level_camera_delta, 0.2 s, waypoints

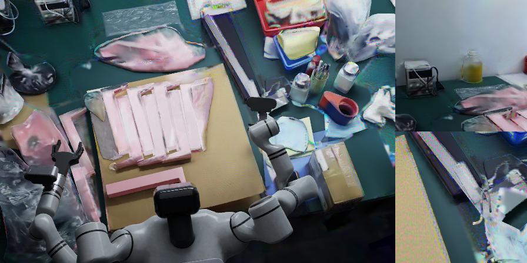R 230 1681 844, 6 88 46, 99 0 -13, 9. L -435 1563 720, 9 28 96, 100 1 -10, 66. Camera 1809, 0 90 44, 100 0 0

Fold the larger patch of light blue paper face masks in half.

R531487499500501499491
